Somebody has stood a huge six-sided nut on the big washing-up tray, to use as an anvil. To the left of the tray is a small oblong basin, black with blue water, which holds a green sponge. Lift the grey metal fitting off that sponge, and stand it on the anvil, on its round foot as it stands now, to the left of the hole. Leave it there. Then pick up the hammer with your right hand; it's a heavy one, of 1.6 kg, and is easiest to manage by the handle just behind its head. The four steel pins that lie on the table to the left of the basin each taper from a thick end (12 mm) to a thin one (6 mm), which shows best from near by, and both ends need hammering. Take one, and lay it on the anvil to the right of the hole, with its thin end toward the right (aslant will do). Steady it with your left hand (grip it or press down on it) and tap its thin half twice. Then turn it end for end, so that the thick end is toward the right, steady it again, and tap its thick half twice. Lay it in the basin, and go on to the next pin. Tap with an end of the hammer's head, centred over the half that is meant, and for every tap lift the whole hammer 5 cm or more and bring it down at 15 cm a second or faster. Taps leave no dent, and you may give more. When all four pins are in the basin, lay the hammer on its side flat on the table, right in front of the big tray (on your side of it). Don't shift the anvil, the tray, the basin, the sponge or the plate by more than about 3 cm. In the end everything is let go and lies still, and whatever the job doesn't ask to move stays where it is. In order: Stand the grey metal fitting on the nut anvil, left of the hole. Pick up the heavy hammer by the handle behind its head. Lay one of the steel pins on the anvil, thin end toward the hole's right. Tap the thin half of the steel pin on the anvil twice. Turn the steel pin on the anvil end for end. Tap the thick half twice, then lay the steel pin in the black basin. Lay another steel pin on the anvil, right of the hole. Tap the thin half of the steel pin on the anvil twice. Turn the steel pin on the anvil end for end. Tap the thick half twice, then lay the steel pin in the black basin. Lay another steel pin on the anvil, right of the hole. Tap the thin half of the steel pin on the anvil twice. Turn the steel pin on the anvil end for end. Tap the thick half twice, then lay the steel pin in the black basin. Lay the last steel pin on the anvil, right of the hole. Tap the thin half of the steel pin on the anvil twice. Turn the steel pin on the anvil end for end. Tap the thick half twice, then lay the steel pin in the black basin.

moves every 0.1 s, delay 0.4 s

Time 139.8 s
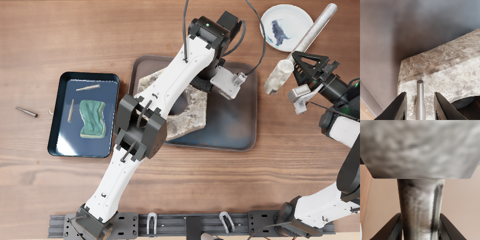C573 R577674350429498570500400497031 L523705341502600496450498413025

L478502511489479488517
L494505502487468493517
R492500501 L503504497484450498508
R485500502500498500490 L506502496481437501500
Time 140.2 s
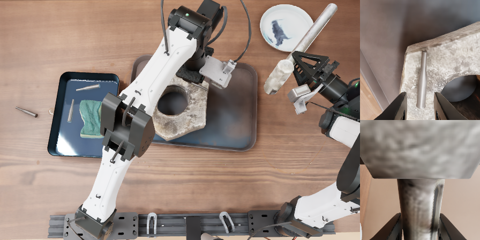C573 R577674350429498570500400497031 L518699344513599497456503410025

R475499504500497500490 L504501497479428503500
R464498505500496500490 L502501499478423503500
R457497506500495500490 L501501499477421504500
R457495507501495499490 L501502499477419504500
